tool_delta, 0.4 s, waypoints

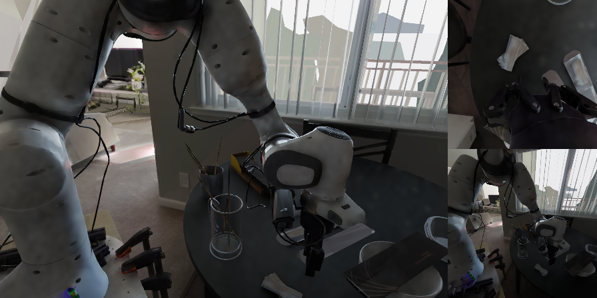R 216 514 483, -2 100 -2, 22 3 98, 60. Camera 562, 0 39 92, 100 -1 0

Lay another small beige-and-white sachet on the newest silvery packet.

R532457487497498522499
